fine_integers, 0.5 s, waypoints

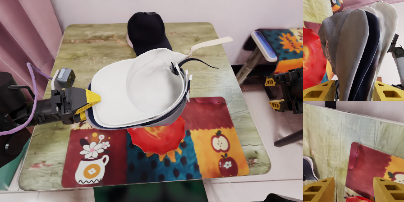R 296 -357 185, 49 5 -87, -85 -18 -49, 40. L 276 120 199, 25 -96 -10, -14 -13 98, 35. Camera 57 2 556, 52 -5 -85, -5 -100 2
29608,-35724,18534,-21078,17389,-5011,4009,27609,12001,19923,16763,681,3172,3517

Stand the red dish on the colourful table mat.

28837,-36022,18609,-21170,17489,-4419,3991,26153,11306,16266,16712,1445,1060,0
